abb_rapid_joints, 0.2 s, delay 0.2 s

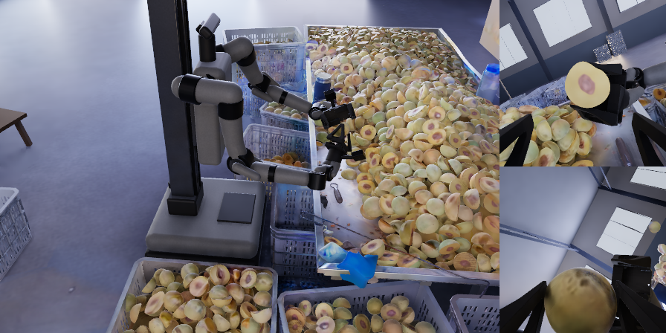R joints 2 -2 10 -92 61 68 -64, 543 -29 640, 29 73 62, 44 48 -76, 61. L joints -17 34 -25 -81 42 -41 -72, 533 64 630, 6 -98 20, -91 -14 -38, 89. Torso joints 255. Base. Camera 349 -1500 1461, -9 82 -56, 99 11 0
T_ROB_R: MoveAbsJ [1.8,-1.7,9.7,-92.4,61.3,67.8,-64.2], vmax, fine, tool0;
T_ROB_R: g_MoveTo 60.9;
T_ROB_L: MoveAbsJ [-16.8,33.8,-25.0,-80.7,42.1,-41.2,-72.4], vmax, fine, tool0;
T_ROB_L: g_MoveTo 89.0;
Set_torso [255.3];
Set_base [0.0,0.0,0.0];

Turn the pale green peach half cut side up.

T_ROB_R: MoveAbsJ [1.8,-2.0,8.5,-91.6,62.6,67.1,-64.2], vmax, fine, tool0;
T_ROB_R: g_MoveTo 57.5;
T_ROB_L: MoveAbsJ [-17.0,32.9,-25.3,-81.0,41.5,-41.2,-71.8], vmax, fine, tool0;
T_ROB_L: g_MoveTo 89.7;
Set_base [0.0,-0.1,0.0];
